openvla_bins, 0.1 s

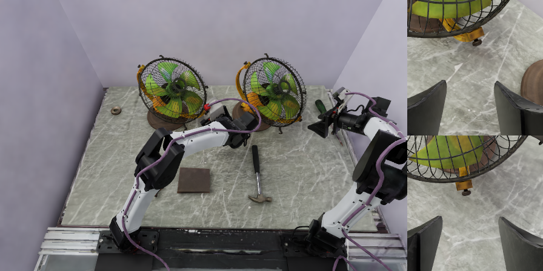R 430 -55 919, -65 -32 69, 72 -56 41, 69. L 38 -48 953, -44 -47 77, 80 -59 10, 58. Camera 872, -3 -57 -82

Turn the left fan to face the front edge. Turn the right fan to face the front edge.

128 127 129 128 127 127 196 129 127 130 129 127 128 163
